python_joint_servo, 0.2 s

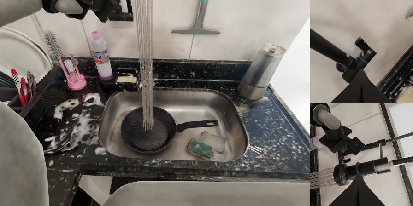R joints -76 51 -39 -146 31 51 -4, 448 74 679, 77 63 -14, 34 -21 92, 0. L joints -67 63 -48 -104 44 22 -10, 654 197 544, 87 -35 -34, -49 -63 -60, 0. Torso joints 680. Base. Camera 65 60 682, 70 0 -72, 1 -100 1
right.servo_j([-1.332, 0.893, -0.687, -2.552, 0.540, 0.882, -0.069])
right.gripper.move(0.000)
left.servo_j([-1.170, 1.106, -0.831, -1.823, 0.762, 0.388, -0.177])
left.gripper.move(0.000)
torso.move(0.680)
base.move(0.000, 0.000, 0.000)

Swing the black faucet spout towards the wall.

right.servo_j([-1.375, 0.798, -0.779, -2.430, 0.488, 0.862, -0.059])
